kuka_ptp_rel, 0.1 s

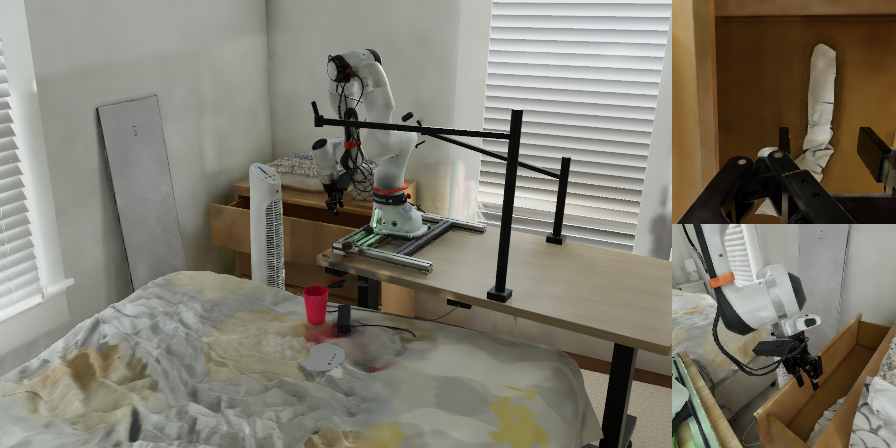R joints -9 23 -17 -147 -82 165 48, 352 -188 169, -3 -38 -92, -17 91 -37, 55. Camera -1172 2116 1073, 52 -78 -33, -83 -56 0

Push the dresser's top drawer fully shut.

PTP_REL {A1 3.27, A2 0.04, A3 2.46, A4 -1.02, A5 -0.08, A6 -2.92, A7 5.77}
GRIP(15.0)
